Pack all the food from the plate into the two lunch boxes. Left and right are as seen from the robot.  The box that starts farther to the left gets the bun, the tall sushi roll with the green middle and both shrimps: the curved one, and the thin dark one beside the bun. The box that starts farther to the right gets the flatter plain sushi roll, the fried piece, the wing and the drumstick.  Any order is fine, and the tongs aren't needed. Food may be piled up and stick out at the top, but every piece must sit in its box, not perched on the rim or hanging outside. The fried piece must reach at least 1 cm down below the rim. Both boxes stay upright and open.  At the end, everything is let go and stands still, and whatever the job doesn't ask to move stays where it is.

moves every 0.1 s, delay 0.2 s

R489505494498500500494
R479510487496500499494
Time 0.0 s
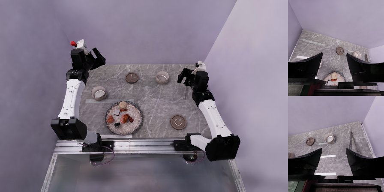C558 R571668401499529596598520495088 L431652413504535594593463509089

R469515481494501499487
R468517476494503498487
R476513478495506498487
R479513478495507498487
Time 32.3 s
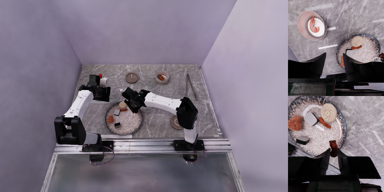C558 R486714360470589535573498568026 L434709374508589545599498485062

R522471532504507505500 L506500477500489503500
R521472531504506505500 L505503474499488503500
R524472535504507505500 L508505468498487503500
R519473528504505505500 L504503474498489503500
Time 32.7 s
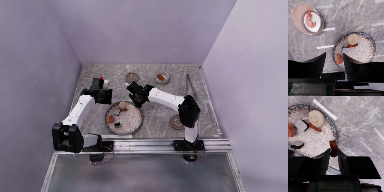C558 R493712370473588538579498561026 L439708368506588547600497491062

R520472531505506505500 L502502476499488503500
R519472532506506506500 L502505475498488503500
R521472538506508506500 L505507470498488503500
R515472532506506506500 L501505476498489503500
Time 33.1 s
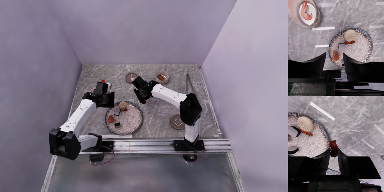C558 R500712378477588541584497554026 L444708362504588547600497497062

R516472536507506506500 L499505478499489504500
R515473537507506506500 L498506479499488504500
R519475542507507505500 L501508475499488505500
R514477536506506505500 L498506480499490504500
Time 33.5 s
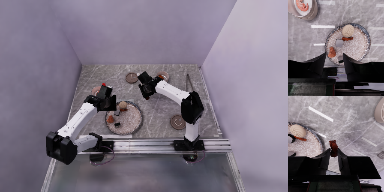C558 R507711387480588544589497546026 L448708356502589546600496503062

R516482538505506504500 L496506481500489504500
R517485537505506503500 L495507481500489505500
R521486542505508503500 L498508478500489505500
R517485535504506503500 L496507482500491505500
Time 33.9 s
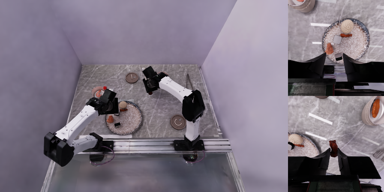C558 R513708397482586548593498538026 L451709351500589546600496508062

R519484537505507503500 L494507484500489505500
R518483537505507502500 L494507484500489505500
R522484541505508502500 L496508481501490505500
R519485533504506502500 L494507485501491505500
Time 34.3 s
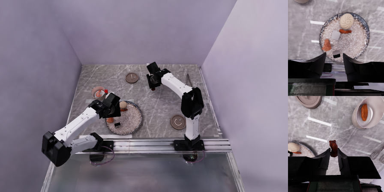C558 R519708407486585551596499529026 L454710346498589545599496513062

R524488532503507501500 L492507486501490506500
R525489532503508500500 L492507487502490506500
R526489539504509501500 L494508485502490506500
R523489531503507500500 L491508488501492506500
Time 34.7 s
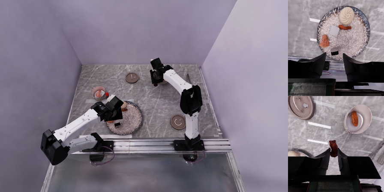C558 R525708417489584554598499522026 L457711341497590544598495517062

R525492530503508500500 L490508490501491506500
R526493531503509500500 L489509491502491507500
R527493535504510500500 L491509489502492507500
R524493529504508500500 L489508492502494507500
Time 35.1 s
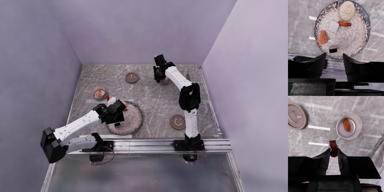C558 R531709427492583555599500514026 L459712338496590544598494521062

R523494524503508499500 L488507494502493507500
R519492520503507499500 L487507495502494507500
R516490522504507500500 L488507494502495508500
R517491519504507500500 L488507495502495508500
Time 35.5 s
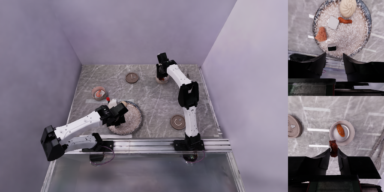C558 R536712435496582556600499508026 L461714335495590543597494525062

R517491516503506500500 L487507496502495508500
R515490514503506500500 L486506497503495508500
R513489514503505500500 L486506497503496507500
R512489512503505500500 L486506497503496508500
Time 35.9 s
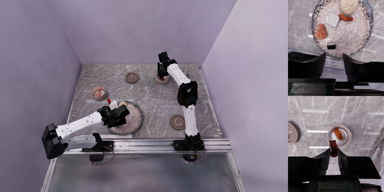C558 R539713439499582557600499504026 L462715333494590542596494527062

R513490511503505500500 L486506497503496508500
R514490511503505500500 L486505498503496508500
R512489510503504500500 L486505499503497508500
R510487509503504500500 L485504500503497508500
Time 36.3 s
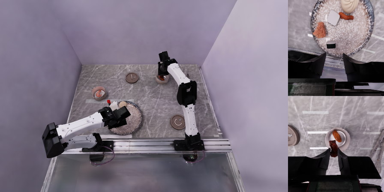C558 R540714442500582558600499502027 L463715332493590542596494528062

R508486507503503500500 L484504501503498508500
R508486506503503499500 L484503501503498508500
R508486505503503499500 L484503501503498508500
R508486505503503499500 L484503501503498508500
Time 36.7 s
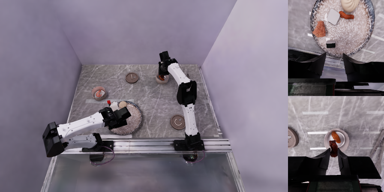C558 R541715443500582558600499500027 L463716332492591542595494529062

R507488505502502500500 L486503501503499507500
R506492503 L489502501502499505500
R504497501 L494500502502499503500
R501502499 L498499502
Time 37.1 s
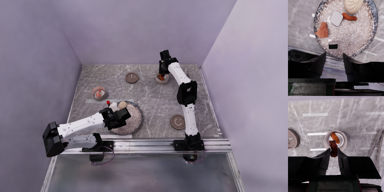C558 R542712444502580560600499499027 L461716332488589543595498530062

R498503498
R497503499
R497502499
R497501500 L502500500
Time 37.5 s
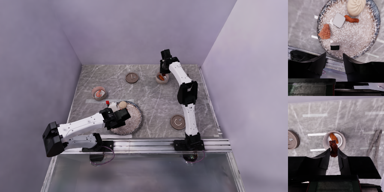C558 R544711444502580559600499498027 L459716332485588544595500531062

R498500500
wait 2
L499507504499498499500
L496515509499494499500
R500509506 L495526510499494500500
R501519512 L497533510499494499500
